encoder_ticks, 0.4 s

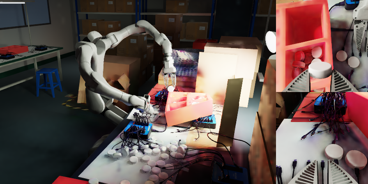R joints -26 -54 -94 -87 44 6 44, 449 11 32, -3 82 -57, 100 4 0, 20. L joints -40 40 131 -98 -62 35 -41, 581 116 224, 19 -27 -94, -98 -11 -17, 43. Camera 952 -1672 845, -32 88 -34, 94 34 0
1758,1435,980,1053,2543,2116,2553,20,1595,2509,3536,931,1339,2451,1585,43

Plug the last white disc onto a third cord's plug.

1758,1435,980,1053,2543,2116,2553,20,1605,2624,3579,869,1395,2308,1534,0
